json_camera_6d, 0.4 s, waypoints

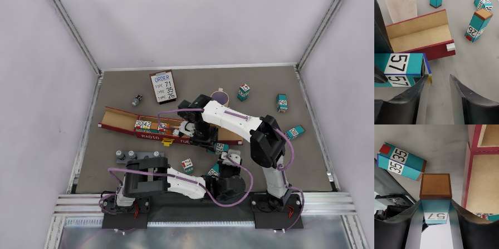R 109 91 916, 14 60 79, 28 -79 55, 35. L 183 126 893, 30 -76 58, 95 17 -26, 31. Camera 965, -5 -49 -87
{"right": {"position": [0.109, 0.091, 0.916], "rotation": [-0.950, -0.145, 0.278, 0.281, -0.788, 0.548], "gripper": 0.035}, "left": {"position": [0.183, 0.126, 0.893], "rotation": [-0.100, -0.625, -0.774, 0.950, 0.171, -0.261], "gripper": 0.031}}

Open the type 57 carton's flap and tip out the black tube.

{"right": {"position": [0.107, 0.092, 0.917], "rotation": [-0.951, -0.158, 0.267, 0.286, -0.781, 0.555], "gripper": 0.024}, "left": {"position": [0.202, 0.115, 0.900], "rotation": [-0.086, -0.623, -0.777, 0.948, 0.188, -0.256], "gripper": 0.030}}
